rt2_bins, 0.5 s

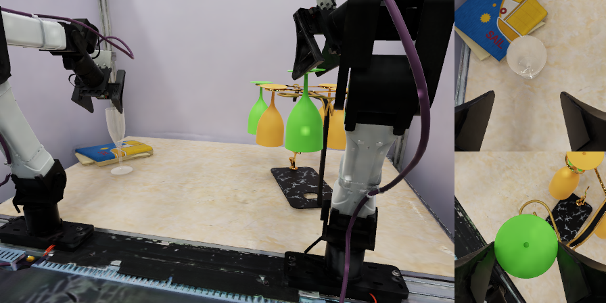R 195 -225 356, 51 68 -53, 81 -59 3, 75. L 328 344 229, 75 9 -65, 12 -99 0, 86. Camera -473 -203 403, 92 20 -33, 22 -98 0

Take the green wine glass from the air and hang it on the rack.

0 132 123 127 127 123 128 64 128 128 129 129 127 128 0
